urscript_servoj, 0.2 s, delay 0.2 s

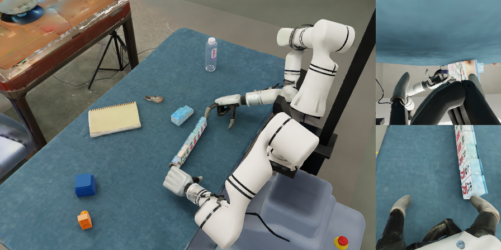R joints 35 -100 -10 -91 -57 76 -2, 314 -126 31, -1 66 -75, 100 4 2, 95, tips 19 75 139, 14 159 136, -7 84 84, -21 82 75, -38 86 70. L joints -17 -96 -1 -87 77 63 1, 301 158 30, 6 -91 -41, 100 6 2, 95, tips 27 69 141, 33 153 142, 37 80 84, 47 79 68, 61 80 57. Camera -64 765 1093, 34 -57 -75, -86 -50 -1
servoj([0.6184, -1.7423, -0.1699, -1.5941, -1.0014, 1.3346, -0.0300]) # right
rq_move(21) # right
set_thumb([0.019, 0.075, 0.139]) # right
set_index([0.014, 0.159, 0.136]) # right
set_middle([-0.007, 0.084, 0.084]) # right
set_ring([-0.021, 0.082, 0.075]) # right
set_little([-0.038, 0.086, 0.070]) # right
servoj([-0.2917, -1.6797, -0.0235, -1.5160, 1.3419, 1.0978, 0.0193]) # left
rq_move(14) # left
set_thumb([0.027, 0.069, 0.141]) # left
set_index([0.033, 0.153, 0.142]) # left
set_middle([0.037, 0.080, 0.084]) # left
set_ring([0.047, 0.079, 0.068]) # left
set_little([0.061, 0.080, 0.057]) # left

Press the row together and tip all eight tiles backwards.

servoj([0.8406, -1.4963, -0.0648, -1.8325, -0.6553, 1.0470, -0.0434]) # right
rq_move(8) # right
servoj([-0.4740, -1.4529, -0.1121, -1.7715, 0.9498, 0.8365, 0.0977]) # left
rq_move(1) # left
set_index([0.034, 0.152, 0.142]) # left
